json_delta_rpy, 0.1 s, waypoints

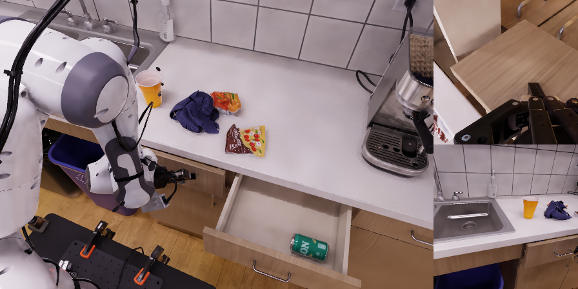R 480 -95 97, 63 -55 -54, -4 68 -74, 0. Camera 3 -385 942, 59 24 -77, 38 -92 0

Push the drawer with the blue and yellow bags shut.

{"arm": {"position": {"x": 35.6, "y": 6.8, "z": -12.8}, "rotation": {"roll": 2.4, "pitch": -3.5, "yaw": 3.2}}}
